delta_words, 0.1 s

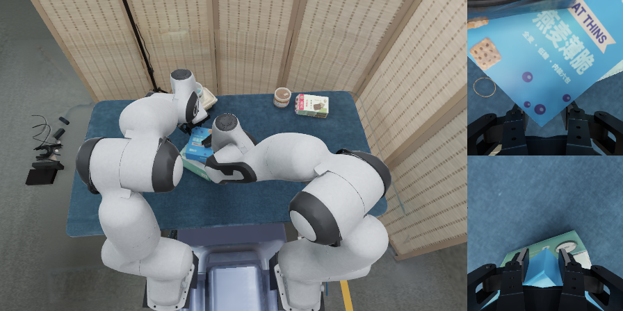R -40 1020 498, -7 99 8, -79 -1 -61, 34. L -164 1020 650, 2 100 -4, -80 -1 -60, 34. Camera 1168, 1 89 46, 100 -1 0

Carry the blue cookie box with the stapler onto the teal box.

R left 21 down 8 away 17 cw 1 open 1 L left 14 down 9 near 2 tipnear 1 tipright 1 close 1
